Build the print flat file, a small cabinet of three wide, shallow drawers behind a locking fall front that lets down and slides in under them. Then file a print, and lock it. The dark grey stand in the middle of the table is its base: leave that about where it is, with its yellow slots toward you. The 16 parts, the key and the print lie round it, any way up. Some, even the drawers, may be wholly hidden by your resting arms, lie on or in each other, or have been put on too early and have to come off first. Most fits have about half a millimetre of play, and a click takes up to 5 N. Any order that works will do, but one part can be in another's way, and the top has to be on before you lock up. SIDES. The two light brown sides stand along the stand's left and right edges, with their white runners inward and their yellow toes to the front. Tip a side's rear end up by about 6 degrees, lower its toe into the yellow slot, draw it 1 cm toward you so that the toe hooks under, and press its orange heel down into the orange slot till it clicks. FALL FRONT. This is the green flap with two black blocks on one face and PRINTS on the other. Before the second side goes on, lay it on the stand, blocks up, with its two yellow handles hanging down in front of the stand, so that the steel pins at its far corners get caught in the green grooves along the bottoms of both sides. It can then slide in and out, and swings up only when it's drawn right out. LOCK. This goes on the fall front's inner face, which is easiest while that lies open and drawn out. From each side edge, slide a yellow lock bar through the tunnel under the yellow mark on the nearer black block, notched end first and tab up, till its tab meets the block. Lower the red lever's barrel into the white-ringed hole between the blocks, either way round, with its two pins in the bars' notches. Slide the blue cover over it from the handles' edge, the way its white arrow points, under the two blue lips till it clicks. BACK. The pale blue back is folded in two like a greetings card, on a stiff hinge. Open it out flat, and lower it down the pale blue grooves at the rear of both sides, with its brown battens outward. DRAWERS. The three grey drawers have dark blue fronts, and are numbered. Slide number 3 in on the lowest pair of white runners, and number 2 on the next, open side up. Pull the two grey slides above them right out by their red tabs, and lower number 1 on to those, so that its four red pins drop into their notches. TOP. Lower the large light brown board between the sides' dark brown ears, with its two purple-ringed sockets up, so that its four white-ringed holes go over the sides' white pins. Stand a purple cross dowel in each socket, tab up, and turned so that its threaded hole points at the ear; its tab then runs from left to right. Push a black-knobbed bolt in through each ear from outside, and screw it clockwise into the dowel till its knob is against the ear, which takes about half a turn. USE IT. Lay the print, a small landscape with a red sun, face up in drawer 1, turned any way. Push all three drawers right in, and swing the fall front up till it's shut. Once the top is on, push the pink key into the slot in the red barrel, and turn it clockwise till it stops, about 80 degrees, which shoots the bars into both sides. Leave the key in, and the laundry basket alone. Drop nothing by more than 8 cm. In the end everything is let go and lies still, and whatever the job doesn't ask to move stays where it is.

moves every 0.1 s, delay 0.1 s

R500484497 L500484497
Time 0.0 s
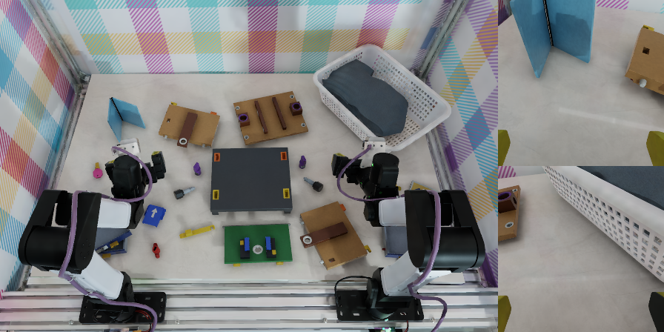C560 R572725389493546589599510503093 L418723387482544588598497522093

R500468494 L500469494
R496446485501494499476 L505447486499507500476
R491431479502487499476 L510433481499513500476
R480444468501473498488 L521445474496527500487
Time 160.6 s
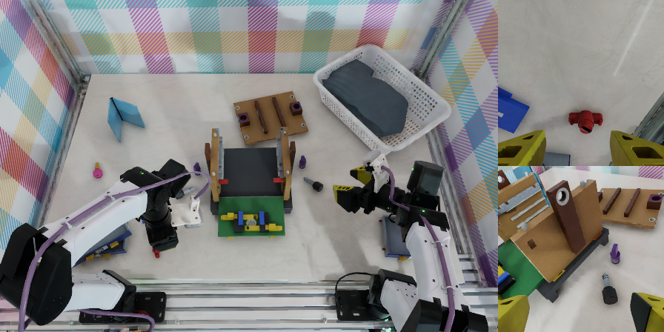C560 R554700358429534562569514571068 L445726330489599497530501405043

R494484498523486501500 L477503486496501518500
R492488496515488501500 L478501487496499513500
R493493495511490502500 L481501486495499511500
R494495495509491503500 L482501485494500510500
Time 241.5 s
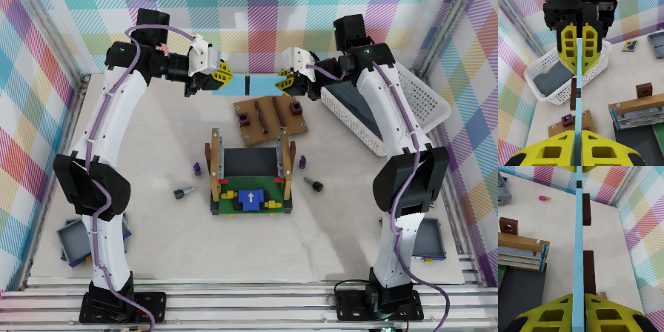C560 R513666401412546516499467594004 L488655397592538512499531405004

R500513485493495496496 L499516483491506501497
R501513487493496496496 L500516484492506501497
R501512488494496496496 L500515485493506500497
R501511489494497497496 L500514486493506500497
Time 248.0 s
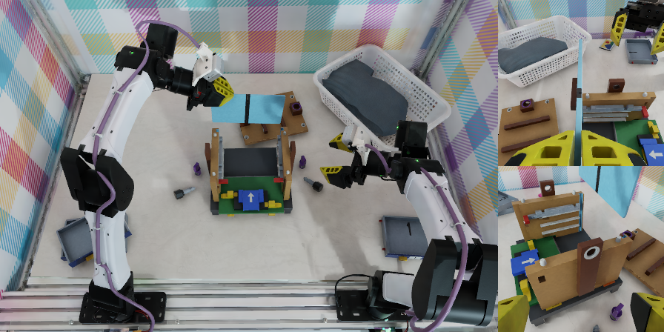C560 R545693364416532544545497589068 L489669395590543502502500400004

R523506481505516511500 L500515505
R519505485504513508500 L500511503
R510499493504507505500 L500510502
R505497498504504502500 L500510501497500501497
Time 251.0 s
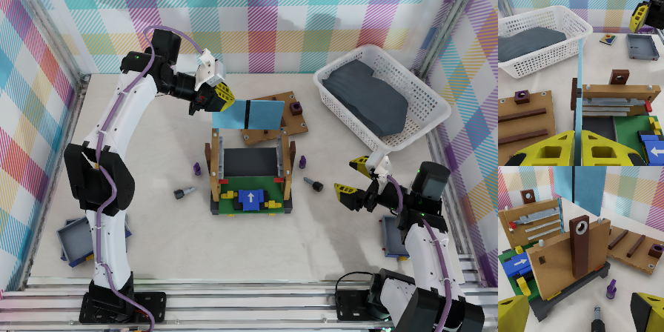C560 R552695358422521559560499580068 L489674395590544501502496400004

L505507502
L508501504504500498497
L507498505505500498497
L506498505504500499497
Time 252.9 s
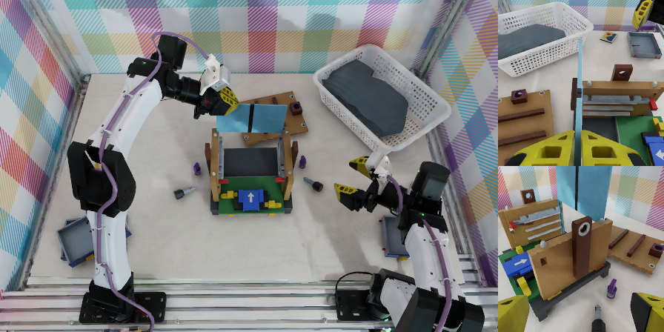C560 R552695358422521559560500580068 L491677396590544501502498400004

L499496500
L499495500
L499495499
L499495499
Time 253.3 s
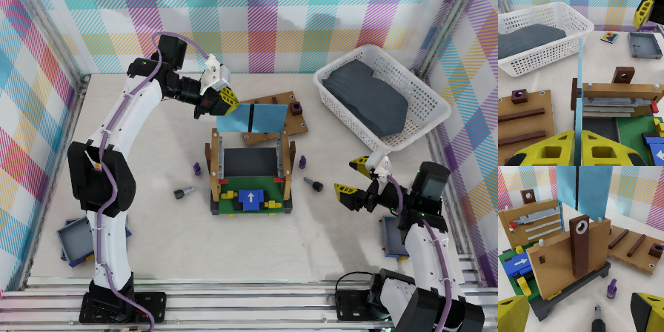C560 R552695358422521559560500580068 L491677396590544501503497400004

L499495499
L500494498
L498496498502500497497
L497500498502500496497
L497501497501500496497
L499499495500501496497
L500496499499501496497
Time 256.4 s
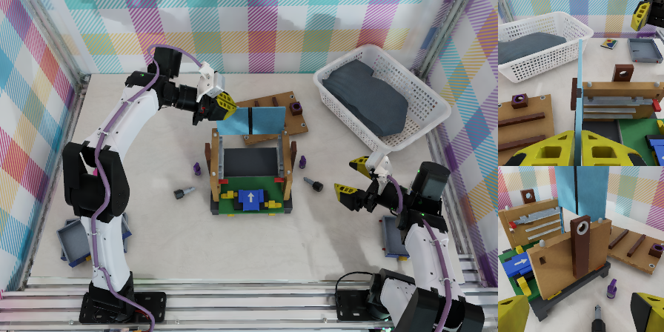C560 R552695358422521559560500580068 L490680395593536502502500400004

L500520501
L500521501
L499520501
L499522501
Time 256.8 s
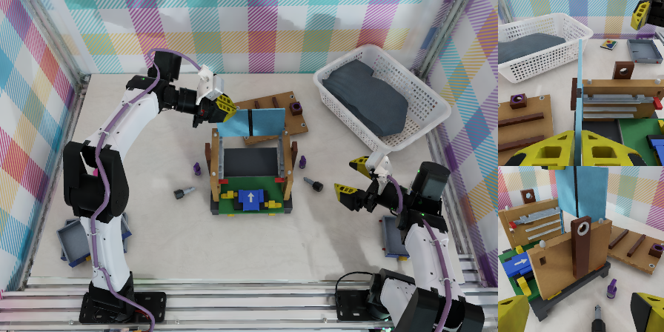C560 R552695358422521559560500580068 L489682395594535502502500400004

L500523501499499503500
L500523501499499503500
L500521501499499503500
L499517501499499504500
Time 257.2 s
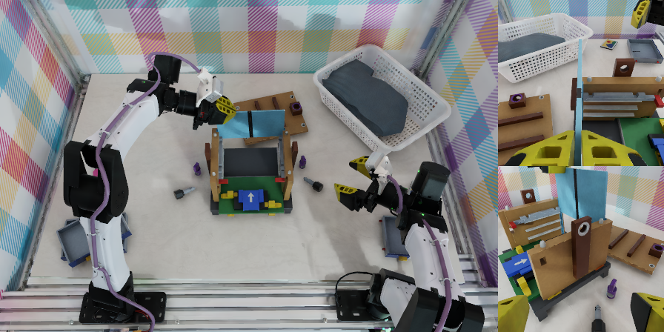C560 R552695358422521559560500580068 L489684395594534502502500400004

L499515501499499504500
L500515501499499504500
L500515501499499504500
L499515501498499504500
L498515502498499503500
L498514502499499503500
L499514502499499503500
L500511502498499503500
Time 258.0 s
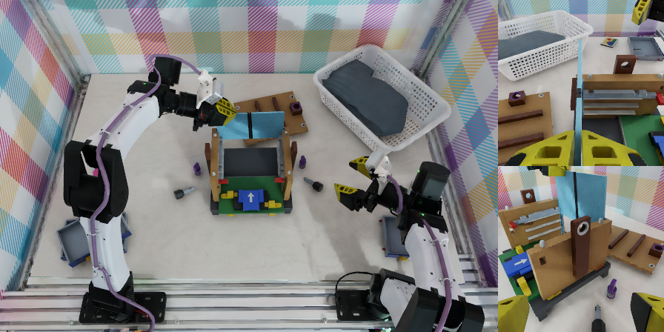C560 R552695358422521559560500580068 L489686395593536502502500400004

L500506502
L500505502
L500504502
L500503502
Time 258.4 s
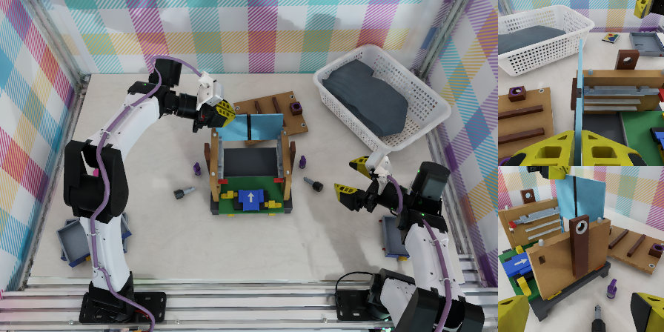C560 R552695358422521559560500580068 L489687395593537503503500400004

L500502502
hold
L501496500
L501495500
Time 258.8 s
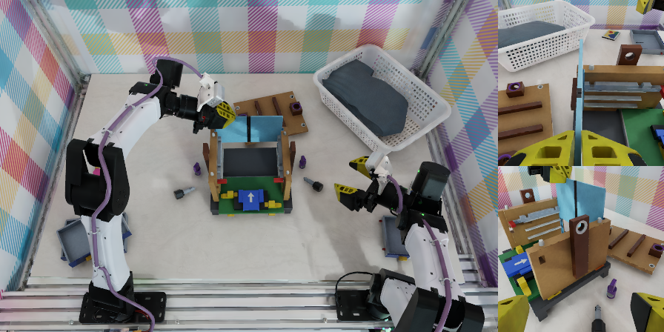C560 R552695358422521559560500580068 L489689396593538502503498400004

L501495500
L500496500
L500497500
L500497500
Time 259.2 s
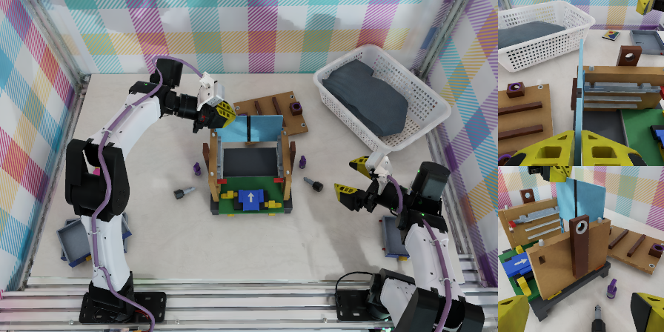C560 R552695358422521559560500580068 L489689396593538502503498400004

L501497500
L501504500501500499509
L501511500
L500511500
L500515500
L500517500
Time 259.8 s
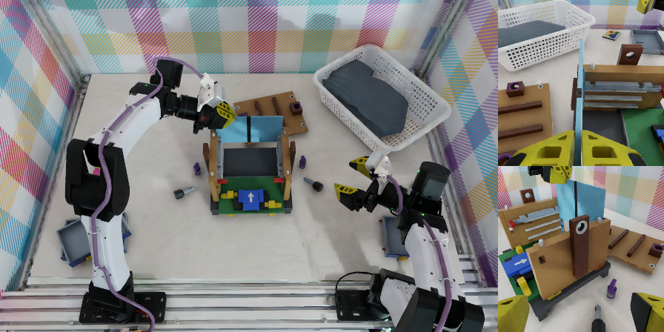C560 R552695358422521559560500580068 L489690396593538502503498400004

L500518500
L500516500
L500516500
L501517500
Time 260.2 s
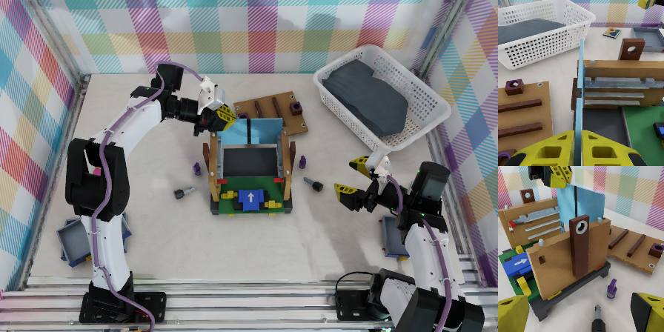C560 R552695358422521559560500580068 L489692396593537503503499400004

L501519500
L500520500
L500518500
L500515500
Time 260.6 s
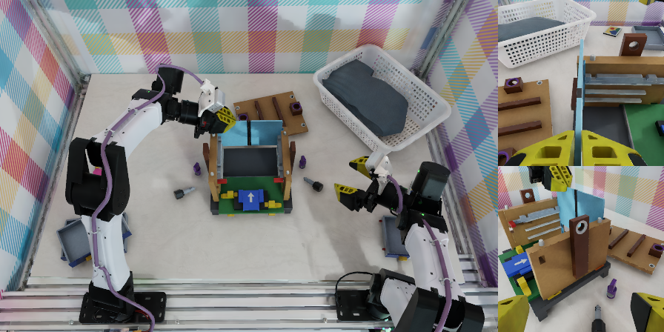C560 R552695358422521559560500580068 L489695396593537503503499400004

L500512500
L500512500
L500512500
L500510500
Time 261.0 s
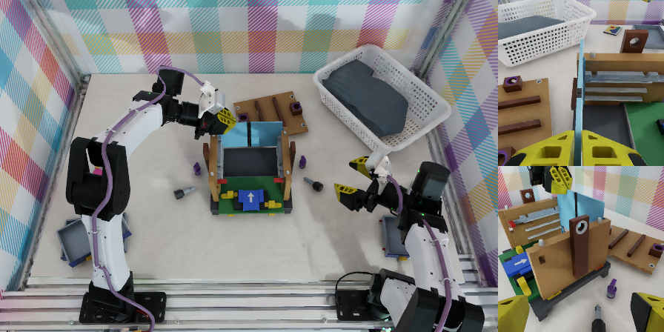C560 R552695358422521559560500580068 L489696396593537503503499400004

L500506500
hold
hold
hold
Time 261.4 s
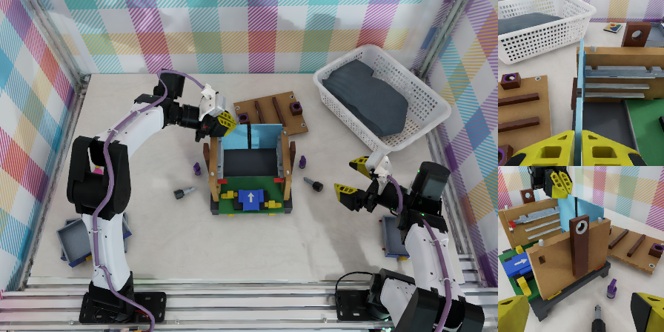C560 R552695358422521559560500580068 L489698396593537503503499400004

hold
L500499500500500500524
L500499500500500500524
L500499500499500500513
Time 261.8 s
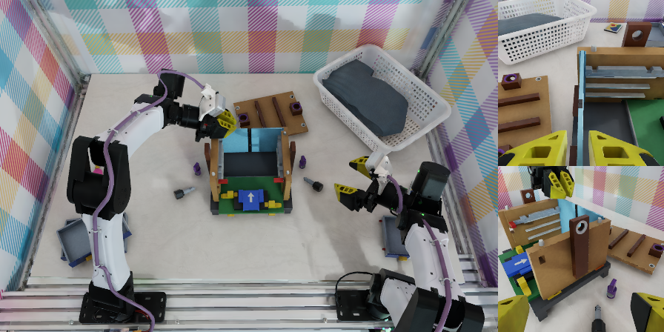C560 R552695358422521559560500580068 L489698396593537503503500400027

hold
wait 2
L496492499
L492485499
L491479499
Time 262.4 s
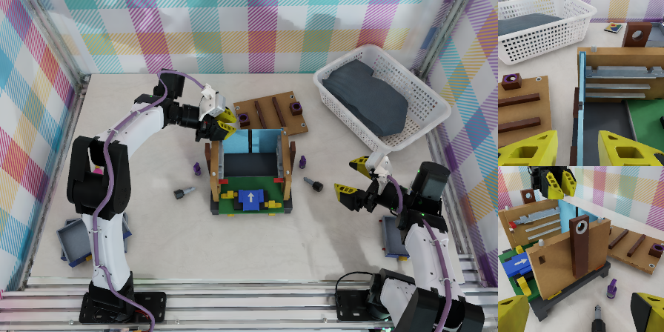C560 R552695358422521559560500580068 L489697396593537503503499400027

L490476499
L491481498
L493487496
L496490495
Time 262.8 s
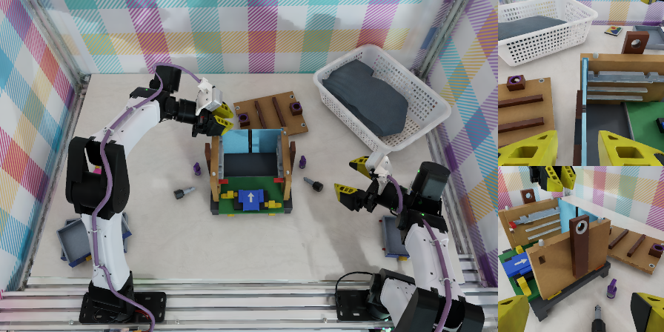C560 R552695358422521559560500580068 L487694396593538503504498400027

L497490496
L497489497
L497489497
L498489498
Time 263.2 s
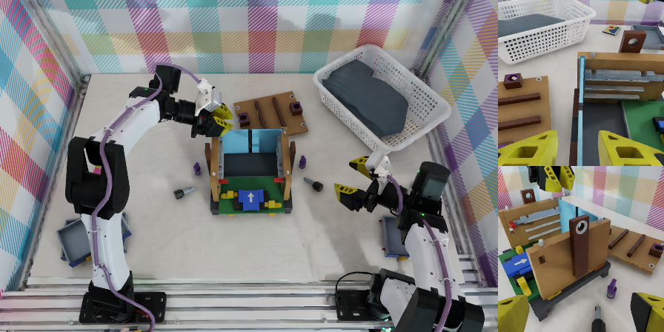C560 R552695358422521559560500580068 L487694396593538502503497400027

L498491499
L499492499
L500493499
L500494499
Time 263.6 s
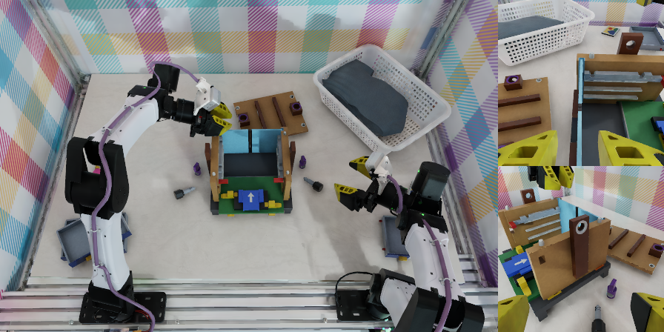C560 R552695358422521559560500580068 L486693396593537501503497400027

L500494499
L500494499
L500495499
hold
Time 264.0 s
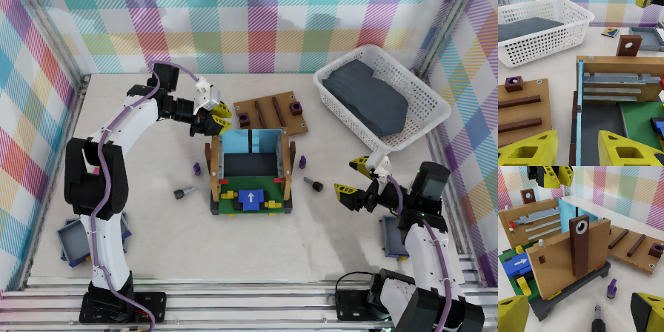C560 R552695358422521559560500580068 L486691395593537502503498400027

hold
L500502500
L500502500
L500502500
L500502500
L500502500
L500502500
L500502500
L500502500
L493488496500498502500
L487475491501495505500
L467476475502488511500
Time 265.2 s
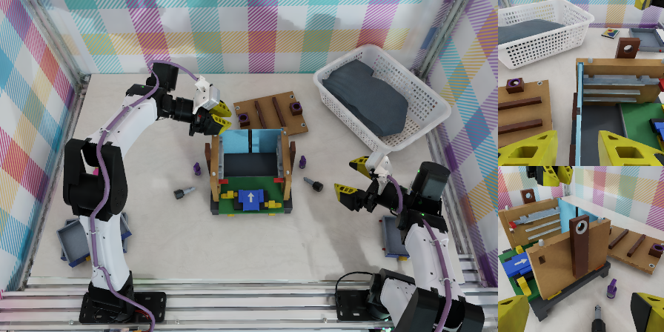C560 R552695358422521559560500580068 L485689394593537502503498400027

L450483461504482518500
L438499452501478524500
L435511454499476527500
L434521456495478529500
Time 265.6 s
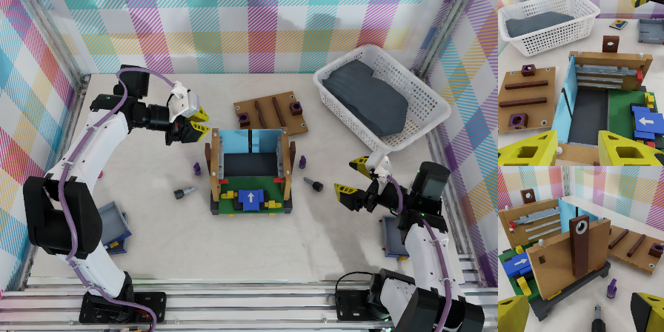C560 R552695358422521559560500580068 L469678380584549522521507403027

L432527454492479530500
L430527451489481531500
L429526447487482531500
L429525443484485530500
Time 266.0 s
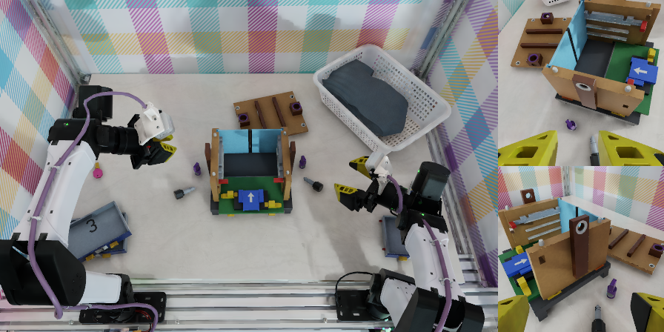C560 R552695358422521559560500580068 L449679366564568537539513409027

L429525440481487529500
L430525436478489527500
L431522434476492526500
L432517434483493528500
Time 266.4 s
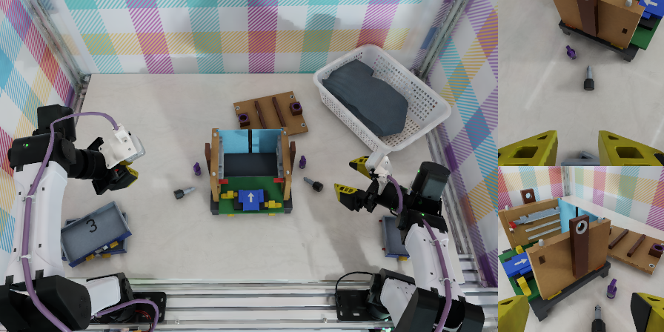C560 R552695358422521559560500580068 L428683351540585536552512415027

L434513434489495530500
L440526436485498525500
L447545438476500518500
L463570453470503506500
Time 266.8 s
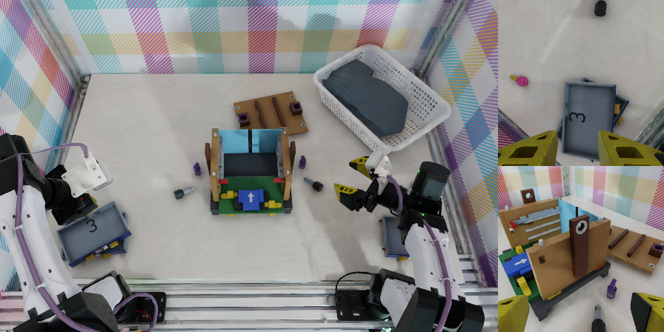C560 R552695358422521559560500580068 L408686334513593534558520421027

L475581466470505499500
L484581479478506499500
L484574490488505503500
L484558495494504506500
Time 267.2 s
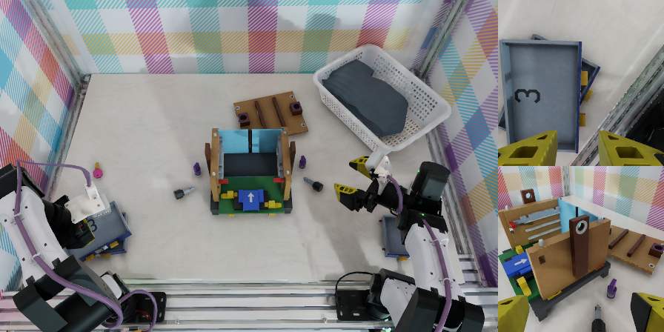C560 R552695358422521559560500580068 L405711325521597510557496418027

L485546498497503507500
L485529500497502506500
L488519498496501505500
L490512496495501504500
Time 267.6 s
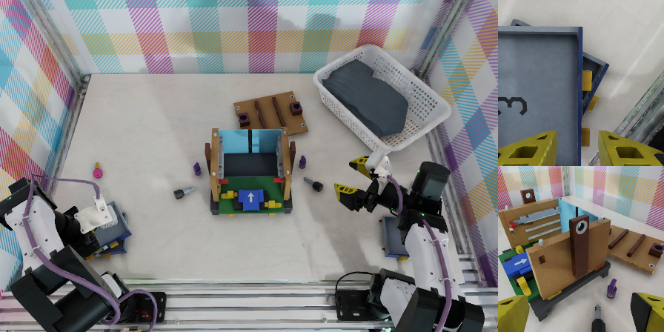C560 R552695358422521559560500580068 L403720326518598512556500417027

L493511493494501503500
L495510491493501502500
L496510490493501501500
L497509491494501501500
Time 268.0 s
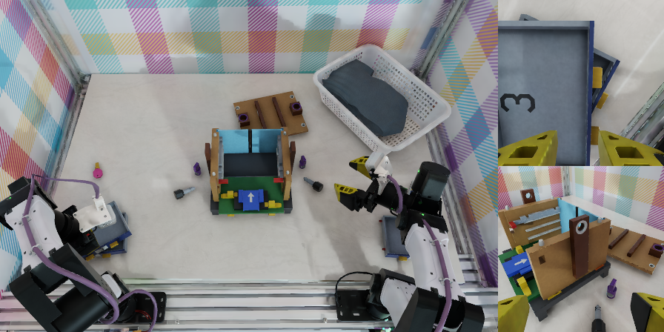C560 R552695358422521559560500580068 L402721326516598510555500417027

L498506494496501501500
L499503497
hold
hold
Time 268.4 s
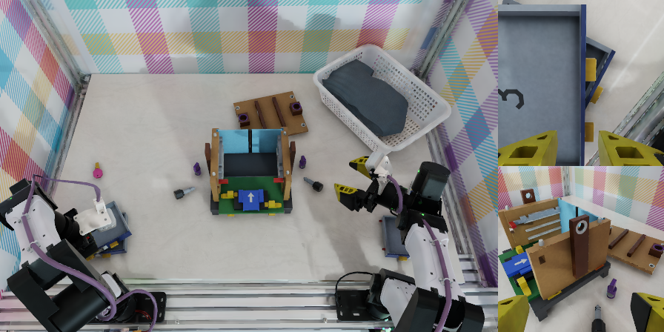C560 R552695358422521559560500580068 L401723325515599507555497416027

hold
hold
L504508500
L505515501
L505518501
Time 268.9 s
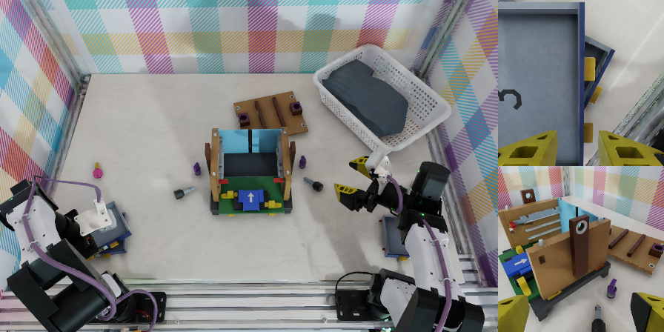C560 R552695358422521559560500580068 L402725324515599505555496416027

L503516504
L501509506
L500508506
L500507506
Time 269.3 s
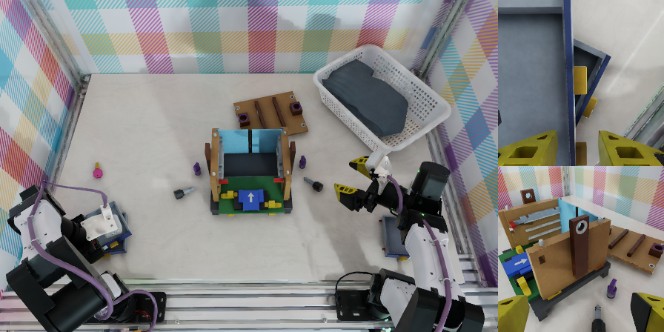C560 R552695358422521559560500580068 L403729324515599505553496416027

L501508504
L502508504
L501508504
L501507504
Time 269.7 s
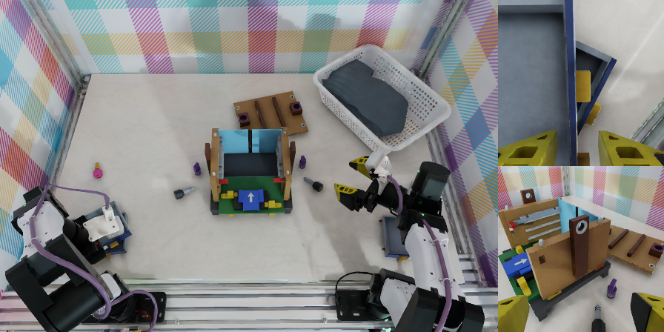C560 R552695358422521559560500580068 L403732324515599505553496416027

L501504504
L501501504
L501500504
L501500503
